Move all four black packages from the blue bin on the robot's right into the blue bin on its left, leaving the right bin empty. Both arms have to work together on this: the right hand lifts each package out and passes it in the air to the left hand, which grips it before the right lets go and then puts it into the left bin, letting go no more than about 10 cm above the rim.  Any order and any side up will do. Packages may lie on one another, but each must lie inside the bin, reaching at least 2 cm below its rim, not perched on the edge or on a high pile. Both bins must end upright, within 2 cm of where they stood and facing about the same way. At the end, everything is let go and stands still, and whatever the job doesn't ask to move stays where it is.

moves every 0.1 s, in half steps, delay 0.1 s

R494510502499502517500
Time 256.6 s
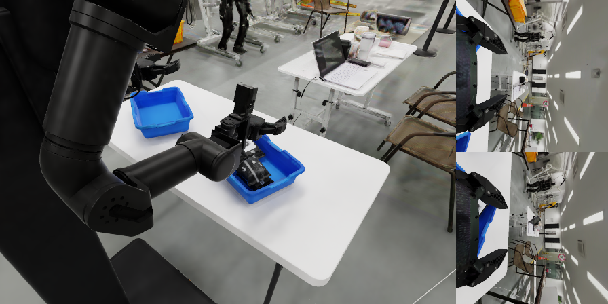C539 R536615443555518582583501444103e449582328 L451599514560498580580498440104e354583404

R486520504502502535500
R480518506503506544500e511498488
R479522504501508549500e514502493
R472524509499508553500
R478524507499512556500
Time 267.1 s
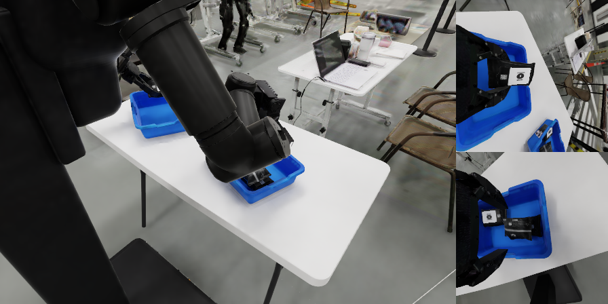C539 R524653428493598516409500458103e509579346 L422646537564572527532507406065e335566458

L479500530496490501490
Re507496500 L494496513
Re508494502 L502496503
R503496501 L501496502
L501496502
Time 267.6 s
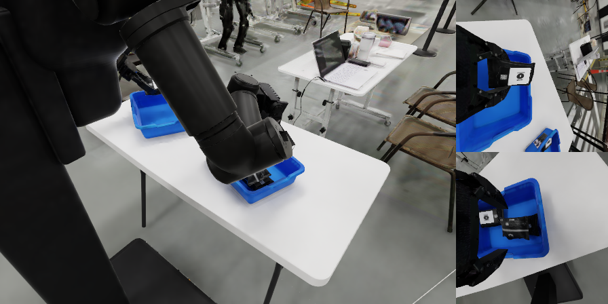C539 R524653428493598516409500458103e509579345 L419646541562573528536505407065e336566459

hold
hold
hold
hold
hold
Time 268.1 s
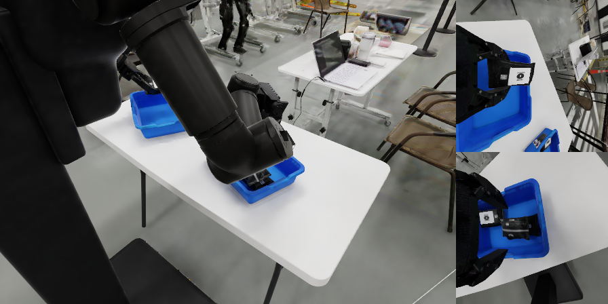C539 R524653428493598516409500458103e509579346 L419646541562573528536505407065e337566459

hold
R497524502496502486490 L498536501
R495546503490504473490 L499570503
R482560505487502473491 L496594498
R487558506488502472500 L497592499
R493550504493502483500e447528528 L498576501
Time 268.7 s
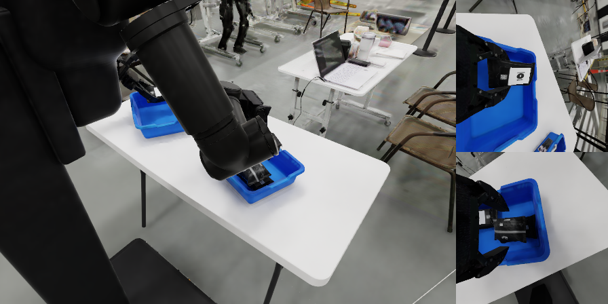C539 R525663428514599509410517461092e504582352 L419661542563572529536506407065e342571459

R495542503497502492500e451524516 L500564500
R501538494 L501546502
R501532497 L500538500
R501516497498500501460 L501520502501498502519
R499506498498500501460 L500508500501498502519
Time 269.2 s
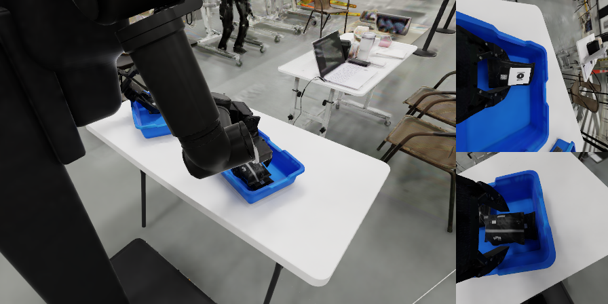C539 R524670429518598508410520461087e497586355 L419671542563572529537506407067e350576460

R499502498498500501462 L498506497499500503516
R499502498500500500476 L499504498498500501507
R499502498500500500475
R499502498500500500475
hold
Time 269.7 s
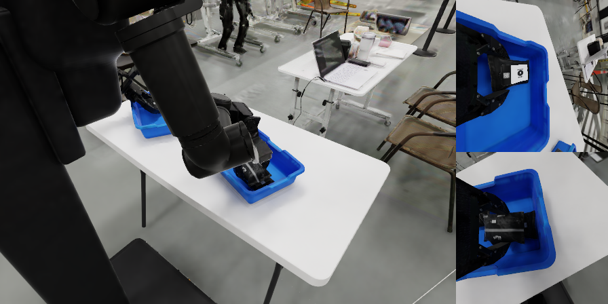C539 R524670429518598508410520461073e497586355 L419672542562573529537505407083e349576460

hold
R498478501 L496464498
R495456503 L492428496
R499424513e520492501 L489386498508510497520
R498404516502496499490e532486505 L487370492510518493520
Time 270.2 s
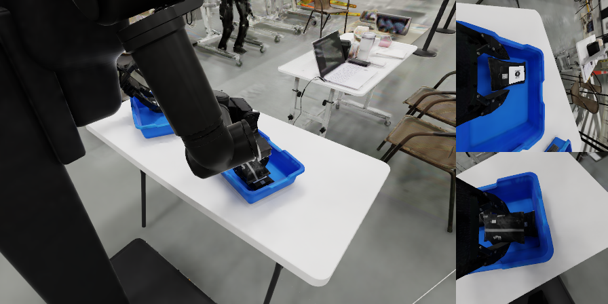C539 R523662428517598507410518461073e500584355 L418659541563572528535506407086e342571459

R490396525508480487490 L503376469510524493517
R488392537515462476490 L524386449513526494508
R463412556514454481490 L556424418512526492500
R452432572510456486490e503498512 L575456403513526491500
R441458589506456491490e484510534 L585478389512526490500
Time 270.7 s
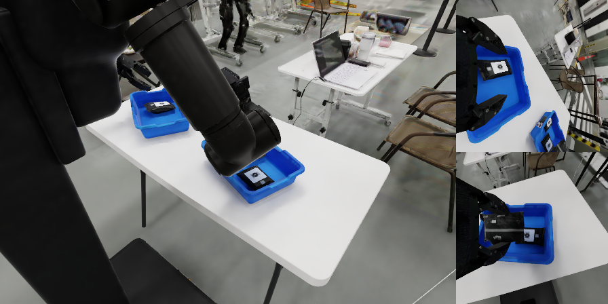C539 R517640439526594521428533439073e507581356 L426636527573565521515515402103e329560456

R435480593502458496490 L586482388512526490500
R436490595499458496490 L586484388512524490500
R438490598498458494490 L590482390514524488500
R439490600497460492490 L589484388514524488500
R439488600498460489490 L590482390514524488500
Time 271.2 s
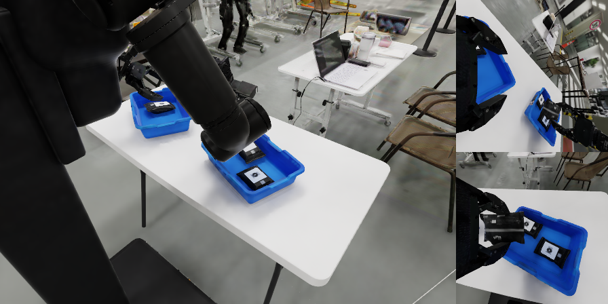C539 R500637462520594528456534417073e504581369 L448632501581556513496528404103e330564452

R444488592499464488490 L590486400514522488500
R451490582502468489490 L591490409513520487500
R462492566503474491490e502480554 L580504443508514490500
R469494551502478492490e506478546 L568514472506510494500
R487492530500488493490 L536512496503504498500
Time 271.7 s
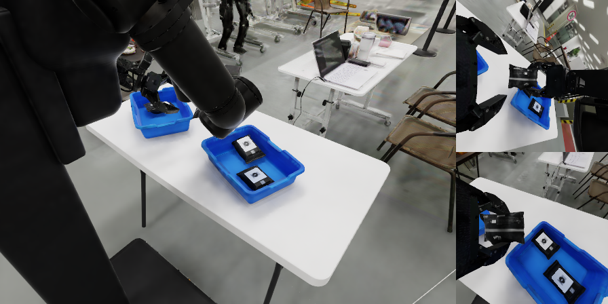C539 R488636480519592534482537409073e502579382 L468632484587549506485538409103e336571450

R497494514 L512502497
R502498503
hold
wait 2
L521512503503500498500
L542526506507500496500
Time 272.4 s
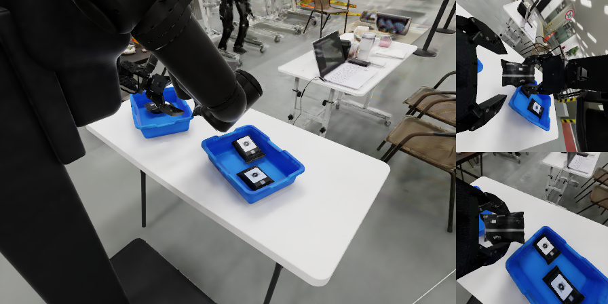C539 R488636482520592534484537408073e502577385 L471633484588548506485539409103e341575450

L549530506507500496500
L545526506506500498500
L538520506503500498492
L533516502502500499492
L517510503500500500460
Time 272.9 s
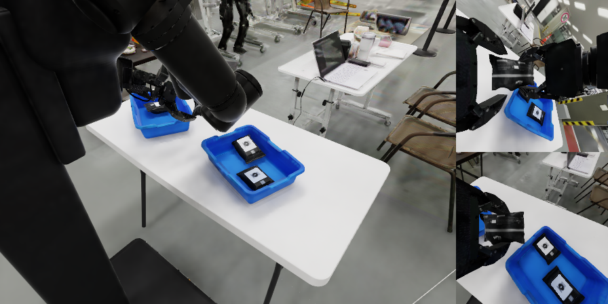C539 R488636482520592534484537408073e502577385 L481639485589546508486543411099e349580450

L506502501500500500460
L501500502500500500460
R496498501 L500500500500500500472
R496498501 L500500500500500500474
R496498501 L500500500500500500474
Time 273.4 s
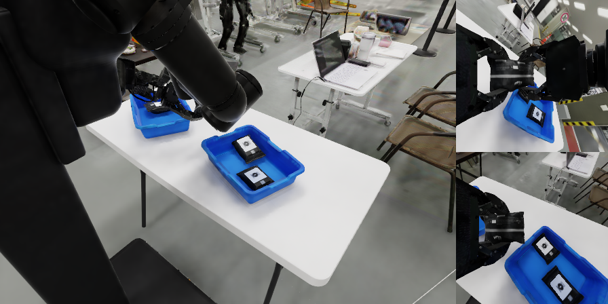C539 R489636482521592534484537408073e502577385 L482639485589545508486543411075e351581450

R496498501 L500500500500500500474
R496498501
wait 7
R498500501501500502524
R498500501501500502524
R497500499500500500520
R503502498499500498509
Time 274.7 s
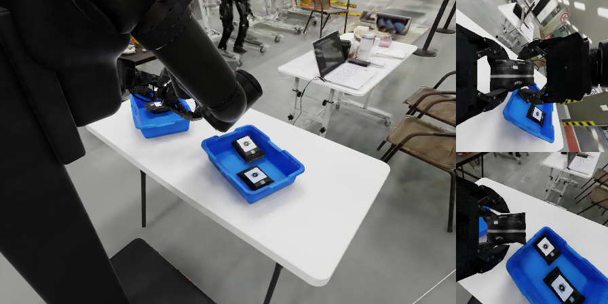C539 R487635482520592534484538409094e502577385 L482639485589545508486543411074e351581450

R506502498
R506504498
R503502498
hold
R533490488500500500507 L471500507
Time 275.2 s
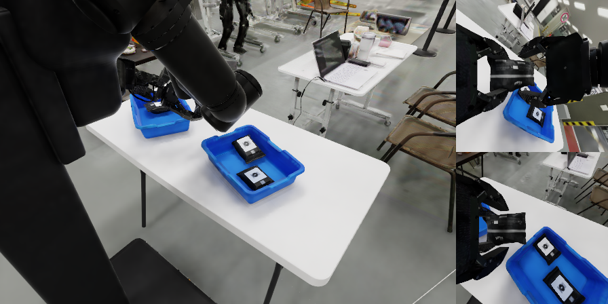C539 R488635482520592534485537409096e504577383 L482639485589545508486543411074e349580450

R563478475500500500507 L439498514
R590484448499516510506 L410504531488488508490
R593496427500530522500 L399506540474478512490
R582520403497538528500 L397508547468470517490
R567534391495540529500 L398510553464466519490
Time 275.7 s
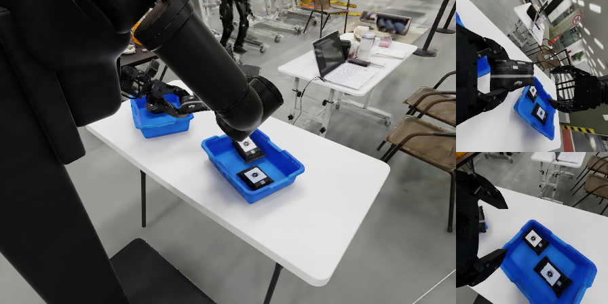C539 R506634468513594530465533412103e512576370 L461641492583554512496527404074e339574449

R557544386494542528500 L403510557465464516490
R557548386493542526500 L405512563468462517490
R554548385490542525495e505494417 L409512558472464516490
R557546383488544525495e504490423 L417508555476466514490
R555540394488540522495 L431506548481470510490
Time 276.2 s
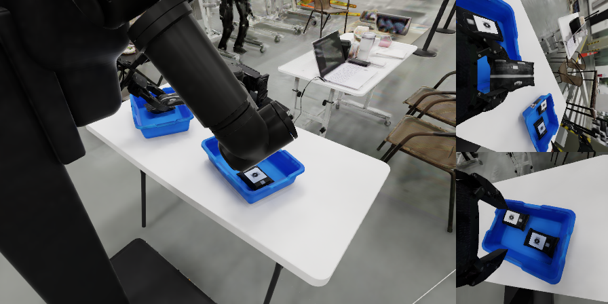C539 R520646440499598521430514430100e514576350 L437645506569570518526499403074e332569447

R552540401490538521500 L445504541486474507490
R541534418491532515500 L473500520494486502490
R536528431491526511500 L491498508
R517514465494512506500
R508504487
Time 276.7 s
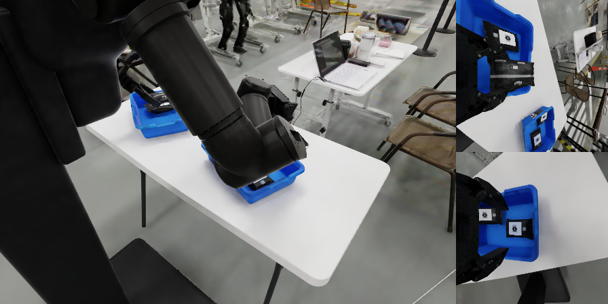C539 R529653422491599515415500448098e512575340 L431646510565573521537494407074e332569446

hold
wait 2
R502528496497502492500 L499536503
R503558493492502484500 L501572502
R494578492486500483500 L500598493497502502490
R496580493485500481500 L503598493
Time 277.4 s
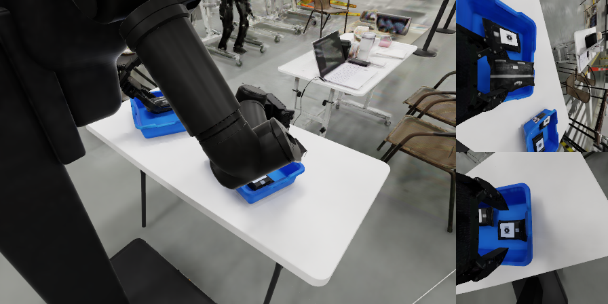C539 R530662420501600510414506449098e510577342 L431657511565573522536495407074e335572446

R499566498488500486500 L502582496
R496556501494500494500 L502568496
R502542503 L503548498
R501534502 L502540499
R501518502500500500460 L503520498499502498519
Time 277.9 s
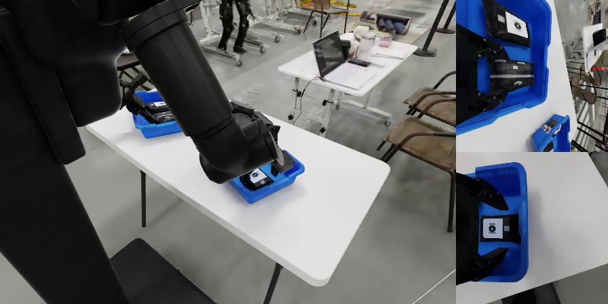C539 R531676420508600504415509449098e506581348 L431673511565573521536495407074e341577446

R501506502500500500460 L502508499499502498519
R499500503500500500460 L503500501500500500516
R499500503500500500473 L502500499498500501508
R500500500500500500483
R500500500500500500482
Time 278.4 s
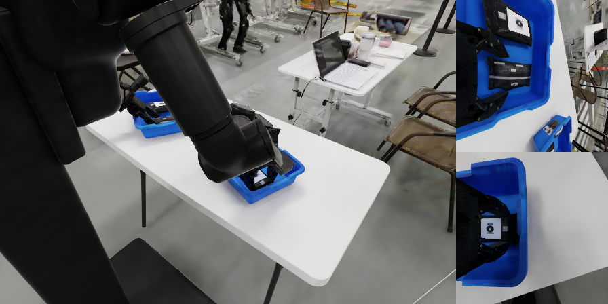C539 R531676420507600504415509449066e505581349 L431673511565573521536494407092e342577446

R500500500500500500482
hold
R497472502 L496474498
R496444505 L493448497
R499406513507494493490e516486473 L490420499506504498500
R497384514512490485490e522482464 L489404498508510497500
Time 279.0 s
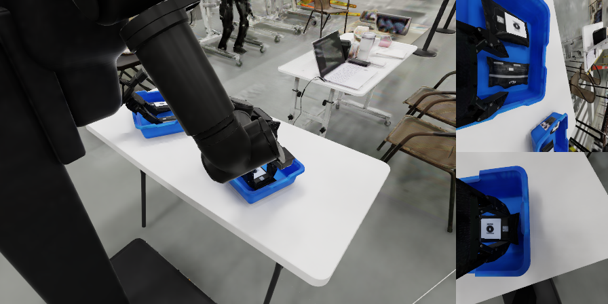C539 R531666421509599505415511448066e508579346 L430664510566572520535494406092e337573447

R483378518518480481490 L489396495513518494511
R477378527524468475490 L491394494517524493511
R454402554518464481490 L511404476519526492509
R435430576513464487490 L530410466518526491505
R426458602507462493490 L554434448518526491500
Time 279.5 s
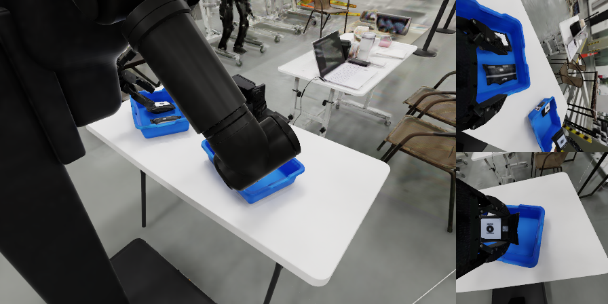C539 R523640432523594524434533433066e512576344 L432639506574565515515506401103e327563448

R421480609502462496490 L568452443521526491500
R425490614498466494490 L579468431519526490500
R426490613498466494490 L583470433520524487500
R425490614499466491490 L586474434520524487500
R426490613498466489490 L587476435521524488500
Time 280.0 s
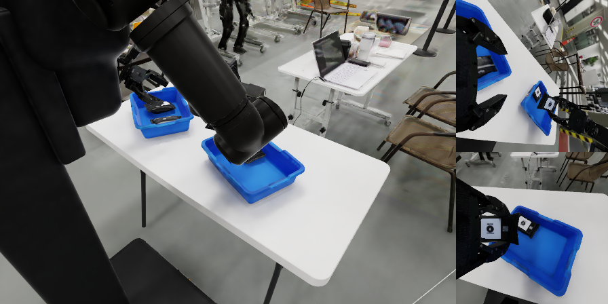C539 R504637459519594530459535416066e510578364 L451630491582556510495525403103e328563449

R427490608498468489490 L582484446518520488500
R436490600499472488490 L577490457517516489500
R448494577501478490490 L559506478510510493500
R459494561503482491490 L551514490506506494500
R480496532501490494490 L526512500
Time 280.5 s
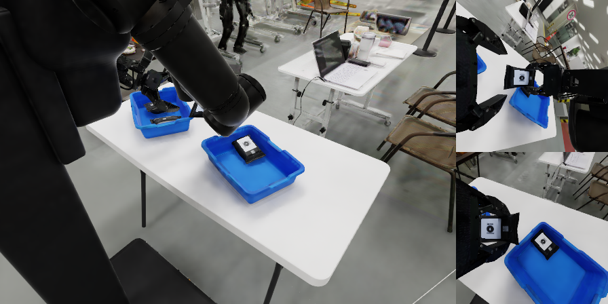C539 R489636480520592534483537409066e504578383 L468629483587548506485538409103e335570450

R493498512e503492515 L509506499
hold
hold
hold
hold
